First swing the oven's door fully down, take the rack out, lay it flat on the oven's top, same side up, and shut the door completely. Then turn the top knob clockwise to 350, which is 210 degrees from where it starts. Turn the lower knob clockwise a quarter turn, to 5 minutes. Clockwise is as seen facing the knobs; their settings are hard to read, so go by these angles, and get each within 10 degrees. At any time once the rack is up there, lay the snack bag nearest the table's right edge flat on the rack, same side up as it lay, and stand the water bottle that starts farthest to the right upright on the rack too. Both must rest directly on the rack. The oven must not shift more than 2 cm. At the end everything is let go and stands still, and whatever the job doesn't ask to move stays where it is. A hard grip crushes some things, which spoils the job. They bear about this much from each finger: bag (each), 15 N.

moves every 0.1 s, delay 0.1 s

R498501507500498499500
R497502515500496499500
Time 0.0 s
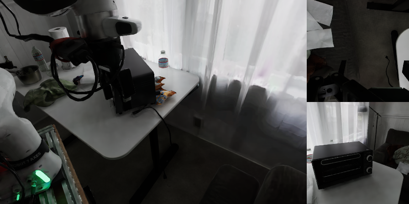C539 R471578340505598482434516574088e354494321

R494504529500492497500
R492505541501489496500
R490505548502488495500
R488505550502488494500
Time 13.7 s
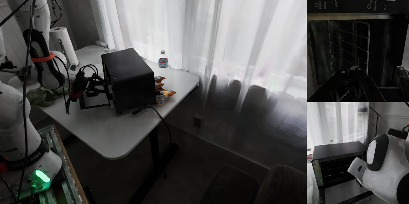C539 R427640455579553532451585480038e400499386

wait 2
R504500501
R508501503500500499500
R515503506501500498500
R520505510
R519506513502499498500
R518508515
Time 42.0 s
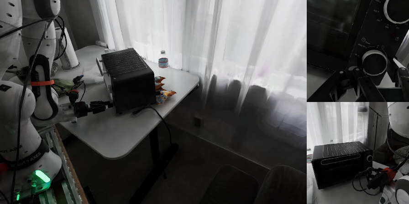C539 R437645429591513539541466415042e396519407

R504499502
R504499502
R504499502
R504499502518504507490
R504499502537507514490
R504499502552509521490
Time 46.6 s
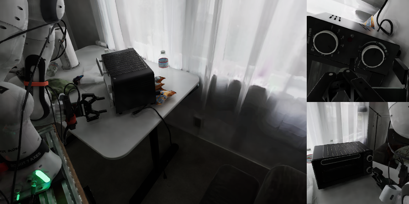C539 R430643427592512537501594467064e399520407

R502503500
R502503500
R502503499
R502503499
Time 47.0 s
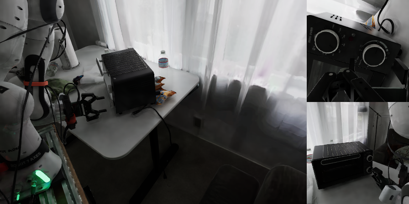C539 R430643427592512537501595467064e399520407

R502502499
R501502499
hold
hold
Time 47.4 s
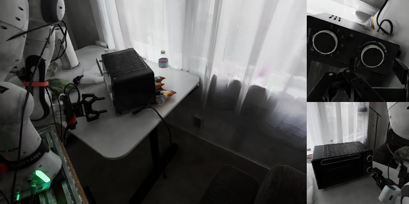C539 R430644427592512537501594467064e399521408

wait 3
R500497500499501503500
R500495500498502505500
R500490499496505511500
R499484498494508517500
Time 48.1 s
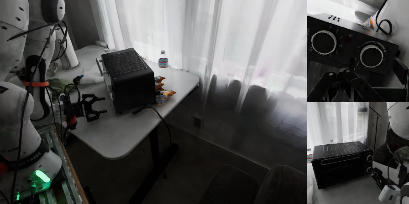C539 R430645426593515535497594467064e400518405

R499475497492509521500
R500466497491510523500
R500462495491509523500
R500460494491508523500
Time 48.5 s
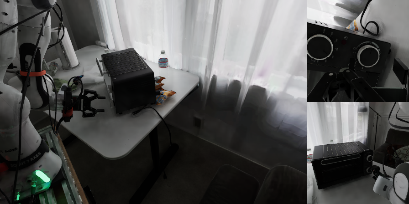C539 R429643426591535522474589463064e402506393

R500460492492507523500
R501461491492507523500
R505461487494505523483
R510461484496504523483
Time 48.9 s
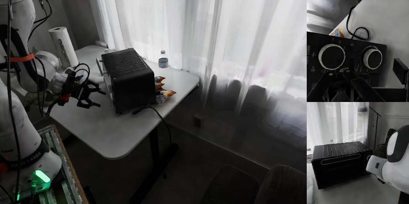C539 R429634425578562505444574462061e393490367

R518461477498502524486
R525461472500501524495
R529461469502500524500
R529461467504499524500
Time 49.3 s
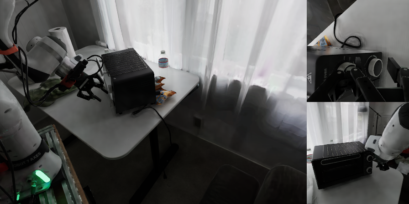C539 R435626419559581496423554465047e382485347

R527464469505499524500
R524467472506499524500
R522473479507500524500
R522479484507501524500
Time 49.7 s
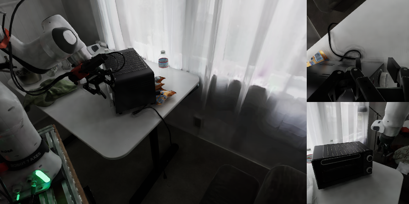C539 R446617410535594498410533473047e379486331

R525487490506504523500
R529491498506506523500
R532499507506509521500
R536506513506511520500
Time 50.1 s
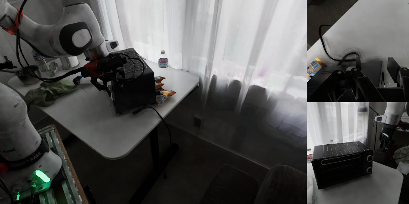C539 R453613406514599503403515483047e384486326

R539513519505513519500
R541518522505513518500
R544520524505514517500
R545521525504514517500
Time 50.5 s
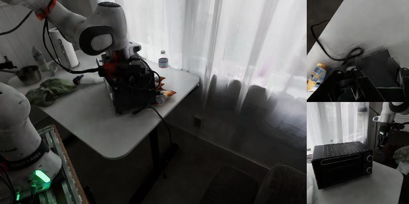C539 R464617411492599512400492504047e396486337

R546521525504514517500
R547521526505514516500
R548521526505514516500
R548522524505515516500
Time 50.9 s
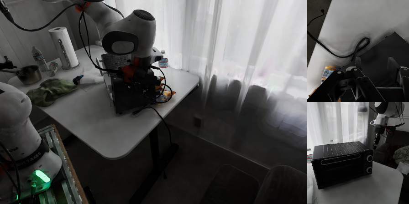C539 R475622417477595522407472522047e407489355

R549522522506515516500
R550523521506515516500
R549522521507515516500
R548522522507515516500
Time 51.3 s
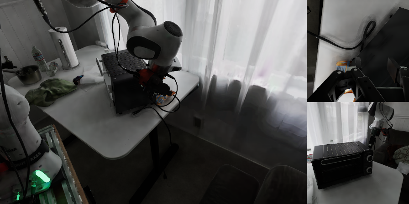C539 R485626423468589532417457536047e417496369

R547523524507516517500
R547523524507516517500
R545522524507517517500
R542520522506515515500
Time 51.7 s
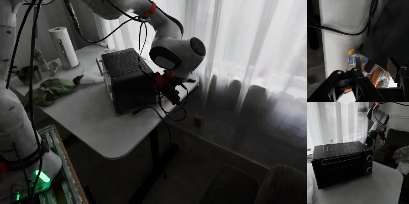C539 R497632428460580545434441546047e430508377

R535516519505512513500
R529512516504510511500
R525508515504509509500
R521506513504508508500
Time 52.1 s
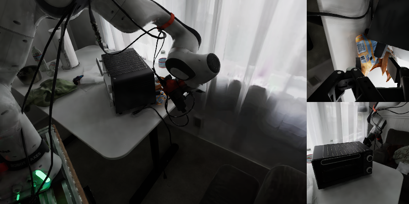C539 R507637433457571555451430552047e441519379

R518504511503506507500
R515504508503505506500
R513503507502504504500
R512503506502504504500
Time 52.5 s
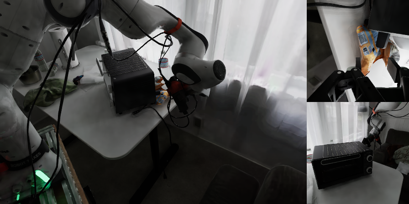C539 R511639436457568560458427553047e445524379

R512502506502504504500
R512502507503504504500
R510501505502503503500
R507501503502502503500
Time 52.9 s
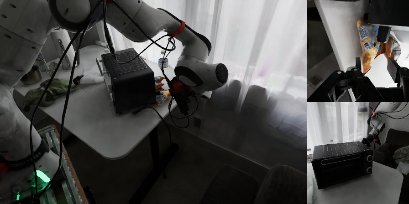C539 R514640437457566562462425554047e446526379

R505500502
R504498502
R503498502
R503498502
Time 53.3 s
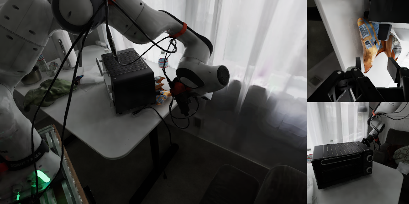C539 R514640437457565563464424554047e447527378

R502499501
hold
hold
hold
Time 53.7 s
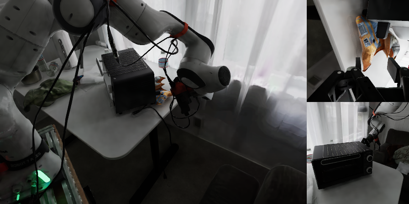C539 R515640438457564564465423553047e448528378

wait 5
R498504503501499500500
R496508506502499501500
R491518514506499504500
R487527521509499506500
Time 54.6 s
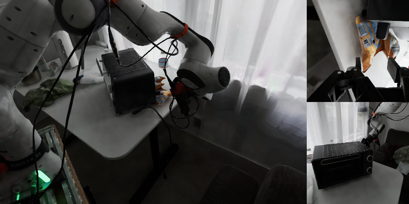C539 R513641439455563564465422552047e449530378

R491524518509500505500
R492525518509500504500
R494521517509499502500
R494518517509499502500
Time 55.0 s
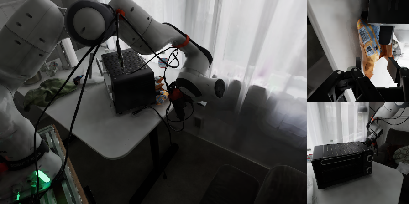C539 R509649445451555568471416547047e452536378

R497512513507499500500
R498510511505500499500
R498508510504500499500
R498507510503500498500
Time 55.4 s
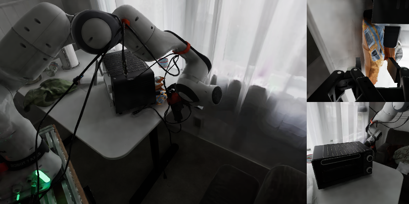C539 R507653448450551570473414544047e454540379

R498507510503500498500
R499507508503500498500
R499508507502500498500
R499508507502500497500
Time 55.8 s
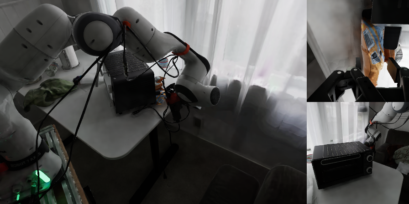C539 R506654450449550570474413542047e454541379

R499509508502501497500
R500508507502501497500
R501508505501501496500
R502507503501501496500
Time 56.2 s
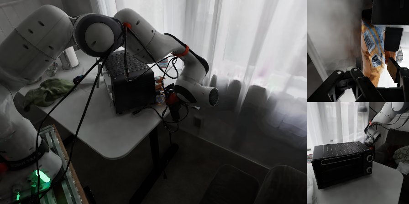C539 R504655452448549570474413542047e454542380

R503506503501501496500
R503505502501501496500
R503505502501501496500
R502505501
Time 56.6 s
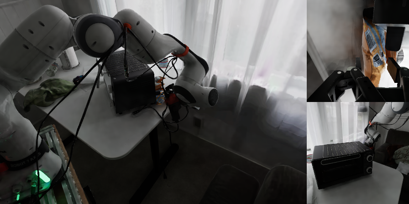C539 R505655452450549571473413541047e454542380

R500504501
R499504500
R498504500
R498504499
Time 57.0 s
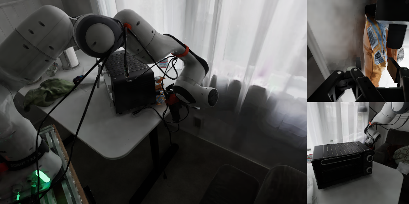C539 R506655453451549572472413540047e454542380

R498504499
R496503502
R494503504
R492503507
R490503508
R490503507
R489503506
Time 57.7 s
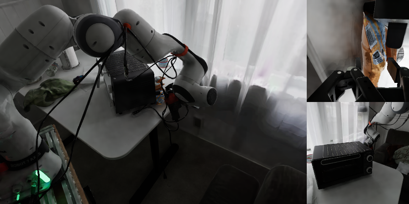C539 R505655455451549572472413540047e454542380

R488502506
R489502504
R490502502
R493504498
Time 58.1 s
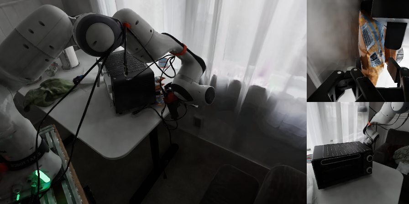C539 R504655457451549572471413540047e453542381

R494505496
R495505496498500501493
R495505496498499501493
R494505496498499501494
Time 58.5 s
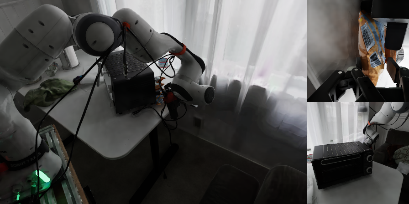C539 R504656457452550572471413541039e453542381

R495502497
R495502497
R495502497
R496502497
R496502497
R496502497
R496502497
R496502497499499501493
R496502497499499501493
R496502497499499501495
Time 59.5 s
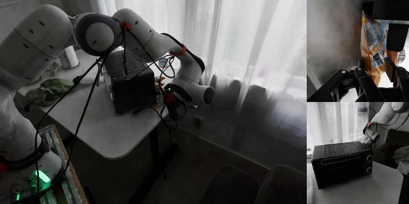C539 R503656457451550572472413541032e453542381

R497501497
R497501497
R497501497
R497501497
R497501497
R498501497
R498501497
R498501497
R498501497
R498501497
R498501497
R498501497
R498501497
R498501497
R498501497
R498501497499499500505
R498501497499499500505
R498501497
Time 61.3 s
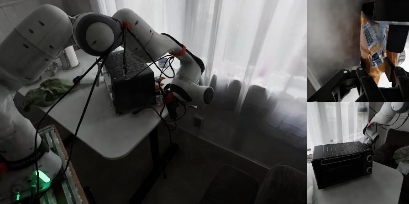C539 R503656457451549572472413541037e453542381

R498502497
R499502497
R498502497
R498502497
R499502497
R499502497
R498502497
R499502497499499500494
R499502497499499500494
R499501497
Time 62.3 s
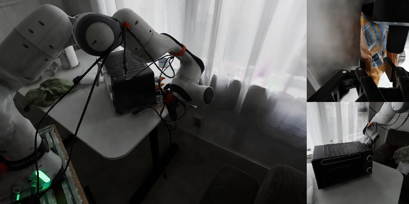C539 R503656457451550572471413541032e453541381

R499501497
R499501497
R499500498
R499500498
R499500498
R499500498
R499500498
R499500498
R499500498
R499500498
R499500498
R499500498
R499500498
R499500498
R499500498
R506499494
R513498491
R525497487
R538495483
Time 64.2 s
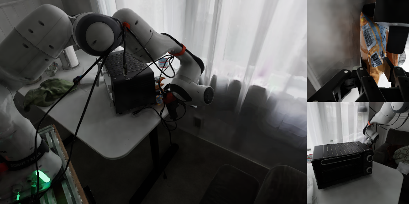C539 R503656456451551571471414541032e453542381

R549494493500503501500
R554493506501505502500
R543493513502505502500
R539492525502505503500
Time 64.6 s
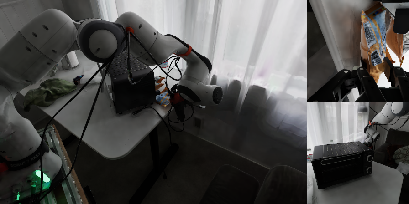C539 R515656454454553572471415544031e456547379

R538490532503505503500
R533490529503505503500
R529486523507504504500
R524482516510504506500
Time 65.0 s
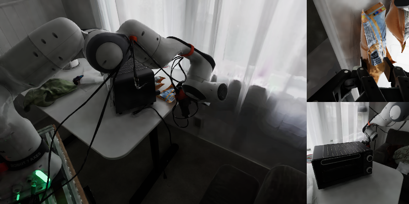C539 R521656460456552573474415545031e458554378

R520474511517503509500
R516466507523503513500
R514460505526502515500
R514457503528502515500
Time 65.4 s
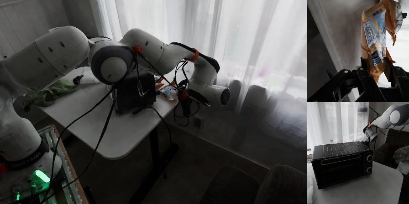C539 R523652463453540579480408535031e460560375

R514447503525502513500
R513437503522501511500
R512422503516501508500
R511410503511501505500
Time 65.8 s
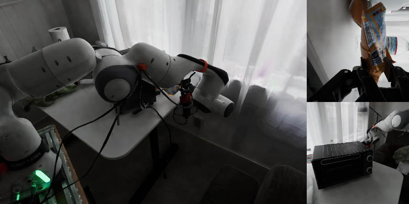C539 R524641463451515586493401514031e463565368

R509426502507500504500
R505420499504500503500
R501417497503500503500e493443496
R499410494503501503500
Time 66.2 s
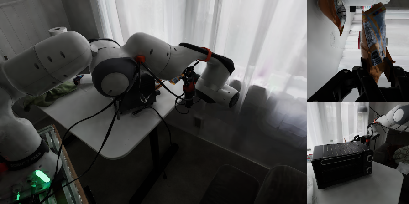C539 R526622465451512586493401510031e463557367

R499427493503501503500
R499424492502501503500
R494423492502502503500
R490415492502502503500
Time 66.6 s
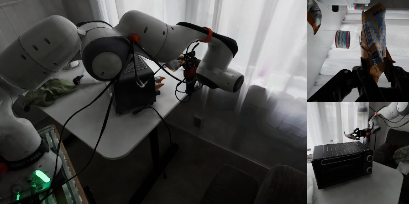C539 R526604465451512586493401510031e460543366

R478425491502504503500
R466437491502506503500
R460452491502507503500
R455469492502508502500
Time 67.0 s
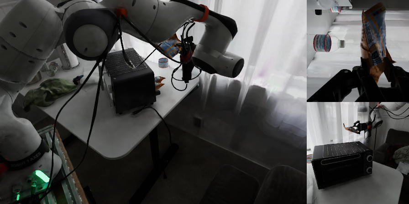C539 R520588464452511587495401510031e454528364

R452480492502510501500
R450486492503510500500
R461487493503509500500
R461486493503510499500
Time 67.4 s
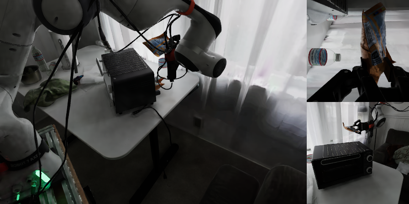C539 R505588464456510589497401510031e445515363

R462485493503510499500
R458485494503511499500
R467483495503509499500
R466483495502509498500
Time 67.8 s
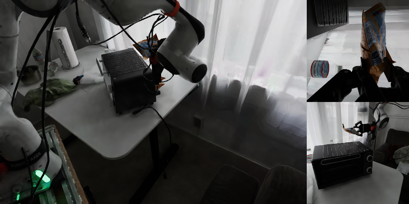C539 R493590462461510591498401510031e437506361

R465483496503510498500
R461484496503511498500
R470484497503509498500
R469484496503509498500
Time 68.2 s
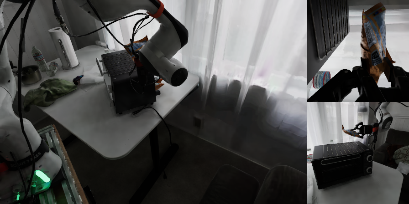C539 R482591462465510593499401511031e430500360

R469483496503510498500
R464484497503511498500
R472483498503510498500
R471485498501509498500
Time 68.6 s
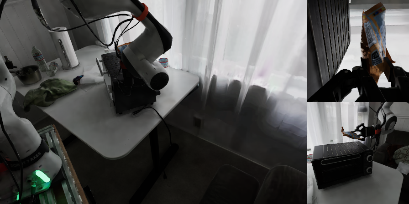C539 R468592461471511595499401511031e421494358

R471486497500510497500
R478485498500509497500
R486489499495507496500
R496493500489506495500
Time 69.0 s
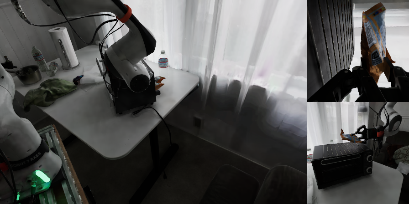C539 R458595459476516596499401516031e413491356

R505498502484505494500
R508499503482504495500
R508494504486503497500
R508492505489503497500
